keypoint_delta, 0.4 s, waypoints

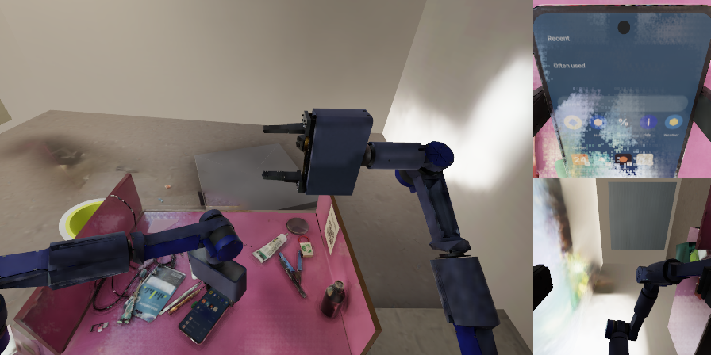R 15 221 368, -100 1 -1, 1 100 0, 82. L -103 674 372, -1 100 0, 86 1 -52, 76. Base. Camera 710, 2 59 81, 100 -3 0

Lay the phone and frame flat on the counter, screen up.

R500500500 L500520500489499507509499495 B500500500
